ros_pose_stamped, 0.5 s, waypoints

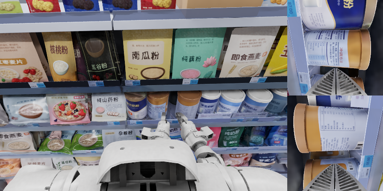R 521 -181 110, 96 21 -17, -17 -3 -98, 0. L 523 -102 113, 97 -18 -17, 17 -3 99, 0. Camera -104 2 795, 76 1 -65, -1 -100 -2
right_pose: {position: {x: 0.5208, y: -0.1807, z: 0.1102}, orientation: {x: -0.595, y: 0.482, z: -0.403, w: 0.502}}
right_gripper: {position: 0.0000}
left_pose: {position: {x: 0.5234, y: -0.1022, z: 0.1129}, orientation: {x: 0.588, y: 0.490, z: 0.411, w: 0.496}}
left_gripper: {position: 0.0000}

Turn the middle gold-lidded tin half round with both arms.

right_pose: {position: {x: 0.5215, y: -0.1765, z: 0.1120}, orientation: {x: -0.593, y: 0.484, z: -0.406, w: 0.499}}
left_pose: {position: {x: 0.5229, y: -0.0935, z: 0.1124}, orientation: {x: 0.587, y: 0.491, z: 0.411, w: 0.495}}
